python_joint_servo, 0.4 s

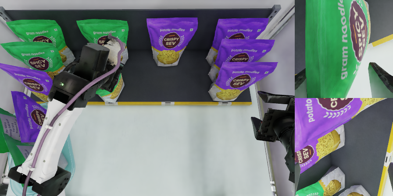R joints -11 77 91 -59 4 81, 352 -349 328, 69 -20 -69, -71 -2 -70, 84. L joints -24 122 140 -68 -9 8, 472 138 275, 64 -10 -76, -39 -89 -21, 49. Camera 181 -22 902, 32 2 -95, 2 -100 -1
right.servo_j([-0.194, 1.342, 1.594, -1.027, 0.069, 1.418])
right.gripper.move(0.084)
left.servo_j([-0.413, 2.137, 2.445, -1.195, -0.161, 0.141])
left.gripper.move(0.049)

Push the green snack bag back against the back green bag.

right.gripper.move(0.086)
left.servo_j([-0.434, 2.192, 2.560, -1.272, -0.169, 0.120])
left.gripper.move(0.000)
